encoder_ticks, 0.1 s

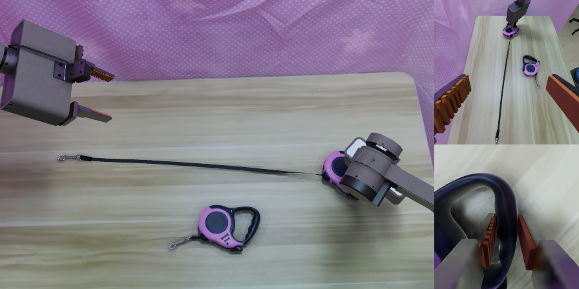R joints -3 64 -80 -112 -92 -79, 460 -338 30, 13 -24 -96, -72 -69 7, 18. L joints 156 -107 -38 -133 -116 -90, 493 186 352, 2 -73 -68, -100 -3 0, 68. Camera 86 4 1069, 41 0 -91, 0 -100 0
2013,2777,1137,779,1005,1146,18,3823,833,1620,531,727,1029,68

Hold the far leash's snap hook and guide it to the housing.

2087,2788,1136,839,970,1149,0,3823,833,1620,531,727,1029,68
